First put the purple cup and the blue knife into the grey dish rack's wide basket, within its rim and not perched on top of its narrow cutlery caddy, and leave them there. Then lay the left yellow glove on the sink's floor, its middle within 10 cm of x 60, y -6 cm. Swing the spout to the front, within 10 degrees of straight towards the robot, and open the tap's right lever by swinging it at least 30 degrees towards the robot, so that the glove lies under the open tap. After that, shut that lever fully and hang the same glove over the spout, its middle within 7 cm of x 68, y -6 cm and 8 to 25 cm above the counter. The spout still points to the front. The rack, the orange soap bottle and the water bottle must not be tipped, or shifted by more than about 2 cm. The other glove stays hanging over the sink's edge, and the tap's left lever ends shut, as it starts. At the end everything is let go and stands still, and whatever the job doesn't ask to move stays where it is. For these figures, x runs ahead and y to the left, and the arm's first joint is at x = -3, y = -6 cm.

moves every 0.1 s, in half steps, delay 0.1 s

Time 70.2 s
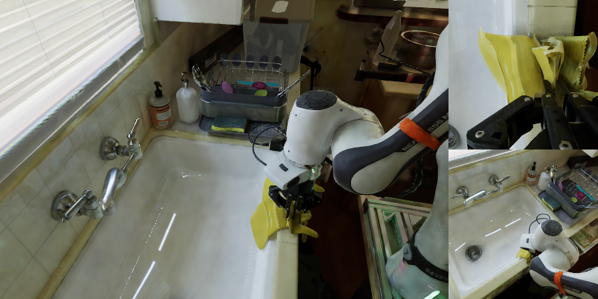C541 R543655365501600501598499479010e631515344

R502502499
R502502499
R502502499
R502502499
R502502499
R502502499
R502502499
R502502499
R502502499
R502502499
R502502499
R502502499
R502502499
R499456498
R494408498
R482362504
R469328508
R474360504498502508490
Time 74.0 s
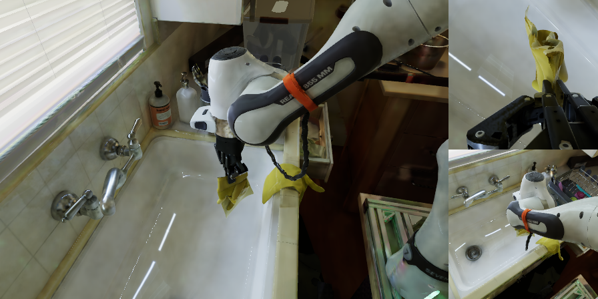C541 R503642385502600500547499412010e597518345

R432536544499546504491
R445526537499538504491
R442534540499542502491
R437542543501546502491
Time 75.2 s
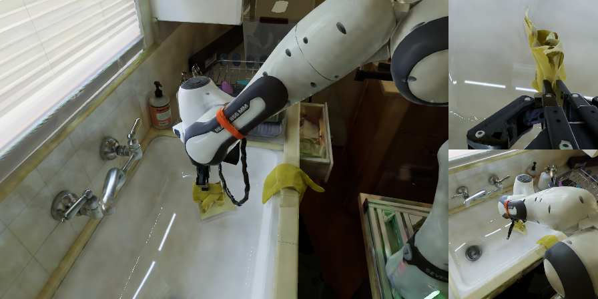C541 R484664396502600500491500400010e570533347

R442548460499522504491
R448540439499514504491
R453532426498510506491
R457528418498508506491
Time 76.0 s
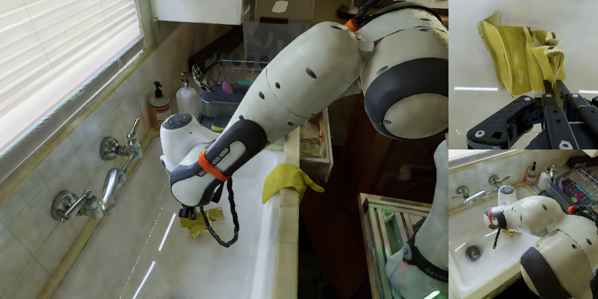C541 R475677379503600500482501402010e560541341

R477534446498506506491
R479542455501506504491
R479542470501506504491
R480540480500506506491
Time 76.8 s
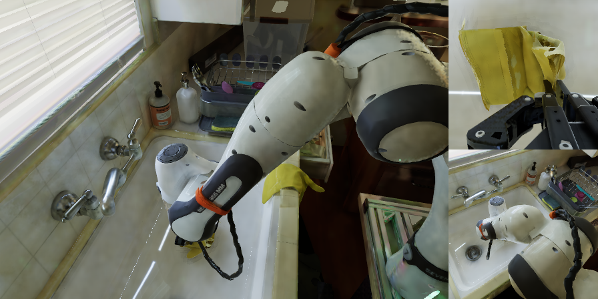C541 R474688366503600501482501402010e556546337

R475504483497506505491
R477504484497506505491
R479504484497506503491
R480502489497506503491
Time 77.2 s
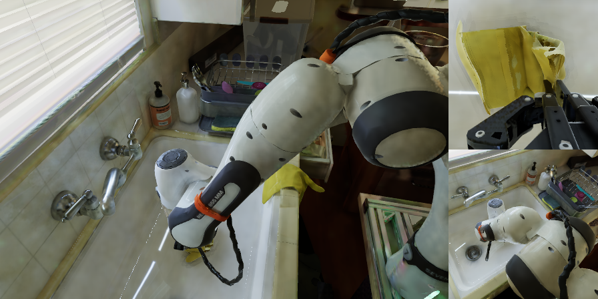C541 R473691364502600501482501402010e555547336

R482498491497506503491
R483496493497506503491
R483494495497508503491
R483492495497508505491
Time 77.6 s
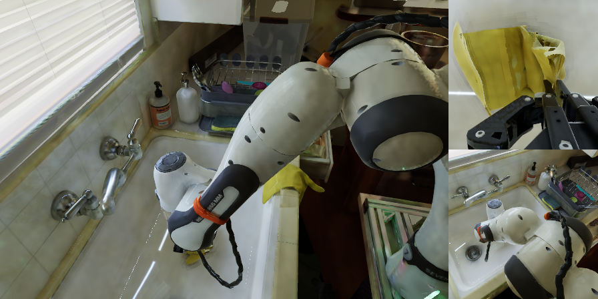C541 R473692363502600501482501402010e554548336

R485492496499506504491
R490494497
R496496499
hold
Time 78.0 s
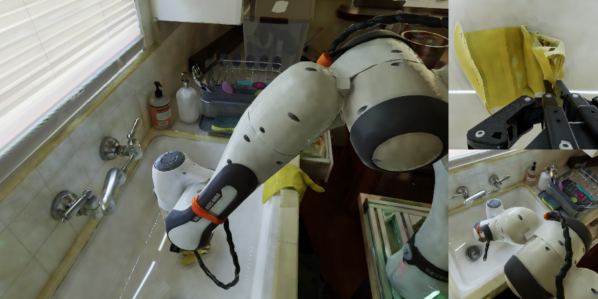C541 R471691363501600500479500402010e554548336

hold
hold
R502500501500500500540
R502500501498500499540
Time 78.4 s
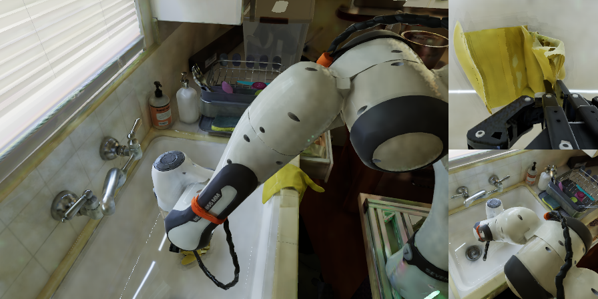C541 R470691363501600500478500402010e554548336

R502500501498500499540
R502500501500500500535
R502498501500498500526
R502498501500498500516
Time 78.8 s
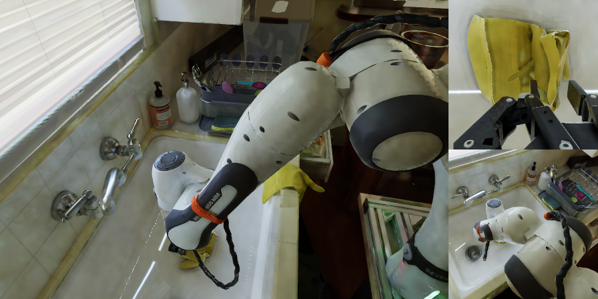C541 R470691363501600500478500402043e554548336

R502498501500498500507
hold
hold
hold
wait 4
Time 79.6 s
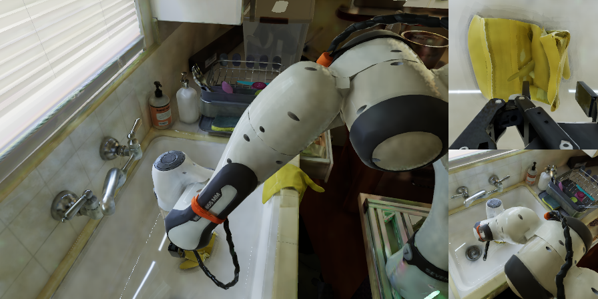C541 R470691363501600500479500402055e554548336

hold
hold
R505450497
R507404496
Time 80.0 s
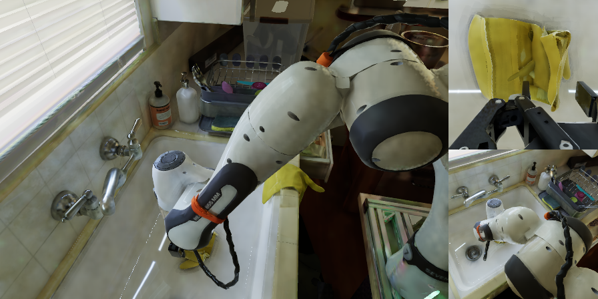C541 R470691363500600500479500402055e555547336

R511360489499512502500
R519336482498524501500
R527328470498540501500
R529332460498548501500
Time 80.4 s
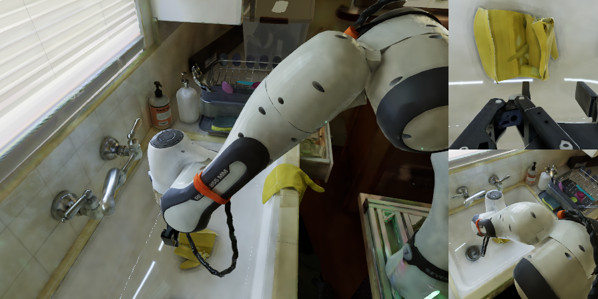C541 R467673362496600498474497404055e562539336

R528340456498554501500
R522348454497556503500
R511354457497558503500
R501358459497558503500
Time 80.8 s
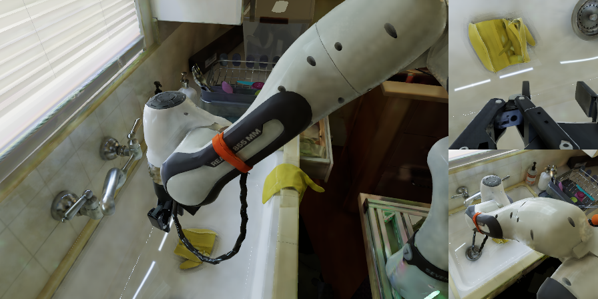C541 R467648356491600497451493413055e575528335

R485364461497558503500
R469366461497558503500
R448368461499560504500
R431372463499560502500
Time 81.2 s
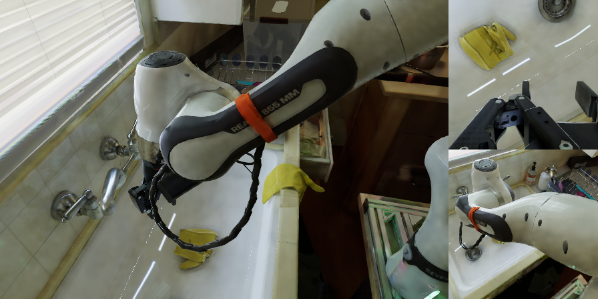C541 R463627350485599497430487430055e584522334

R420382466499560502500
R413392469501558502500
R405440485501556502500
R398486496504556501500
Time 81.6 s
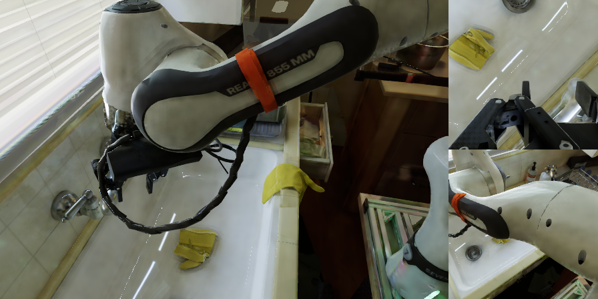C541 R453607344480598497414481453055e584522333

R410518503504544499500
R426554505505532497500
R441572503503524497500
R460580502501516496500
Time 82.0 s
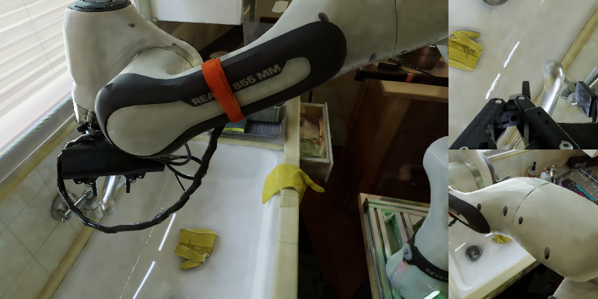C541 R444608344478598502407480470055e576527330

R474580504501510498500
R499558510504492499500
R523538516506474500500
R546520522509460498500
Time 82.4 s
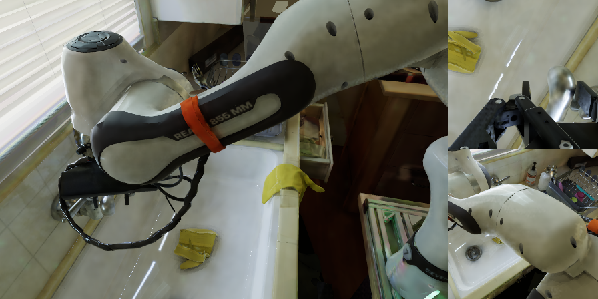C541 R441619346479598504406482470055e572530329

R561508527509452498500
R570502531511448497500
R573502536512446495500
R570502539514446495500
